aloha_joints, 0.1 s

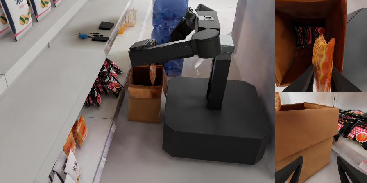R joints -25 56 81 -47 -31 31 -69, 323 -393 254, 57 81 -17, 82 -57 -1, 64. L joints 73 5 -103 89 79 6 -70, 299 -161 405, -8 -14 -99, -100 0 8, 26. Camera 155 1563 1371, 12 -82 -56, -99 -14 0
[1.270, 0.079, -1.796, 1.555, 1.374, 0.107, -1.221, 0.26, -0.437, 0.978, 1.419, -0.821, -0.537, 0.547, -1.206, 0.64]

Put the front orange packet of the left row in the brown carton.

[1.214, 0.105, -1.847, 1.479, 1.313, 0.088, -1.164, 0.22, -0.437, 0.978, 1.419, -0.821, -0.537, 0.547, -1.206, 0.65]
